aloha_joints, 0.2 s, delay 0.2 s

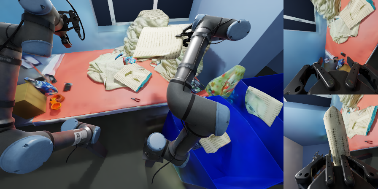R joints -109 -98 -54 -137 161 -21, 489 -349 659, 20 93 -31, -7 -30 -95, 28. L joints -94 -62 -79 -85 118 63, 336 274 694, 64 42 -64, -54 -35 -76, 87. Camera -233 -245 980, 62 10 -78, 16 -99 0
[-1.641, -1.080, -1.382, -1.491, 2.052, 1.105, 0.99, -1.902, -1.719, -0.943, -2.385, 2.811, -0.371, 0.32]

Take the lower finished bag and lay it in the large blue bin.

[-1.641, -1.080, -1.382, -1.491, 2.052, 1.105, 1.00, -2.299, -1.749, -1.196, -2.267, 2.731, -0.555, 0.00]
